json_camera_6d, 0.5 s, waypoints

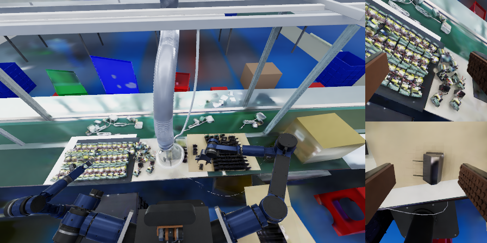R 154 331 1164, -11 61 78, 97 23 -4, 63. L -574 254 880, -2 -21 98, 84 -53 -9, 75. Camera 1189, -2 -65 -76
{"right": {"position": [0.154, 0.331, 1.164], "rotation": [0.206, -0.758, 0.619, 0.972, 0.231, -0.039], "gripper": 0.063}, "left": {"position": [-0.574, 0.254, 0.880], "rotation": [-0.540, -0.821, -0.186, 0.841, -0.533, -0.093], "gripper": 0.075}}

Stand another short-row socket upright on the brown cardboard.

{"right": {"position": [0.108, 0.241, 1.251], "rotation": [-0.112, -0.930, 0.351, 0.993, -0.097, 0.060], "gripper": 0.064}, "left": {"position": [-0.574, 0.254, 0.880], "rotation": [-0.540, -0.821, -0.187, 0.841, -0.533, -0.092], "gripper": 0.075}}
